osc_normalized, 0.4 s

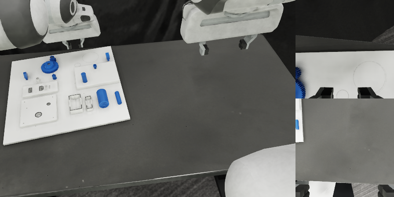R 334 -242 320, 1 -2 -100, 2 -100 2, 78. L 736 137 73, 2 0 -100, 6 -100 0, 28. Camera -122 5 700, 66 -11 -75, -17 -99 0

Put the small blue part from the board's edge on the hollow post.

[0.000, 0.000, 0.000, 0.000, 0.000, 0.000, -1.00, -0.033, -0.289, 0.018, 0.000, 0.000, 0.000, 0.26]
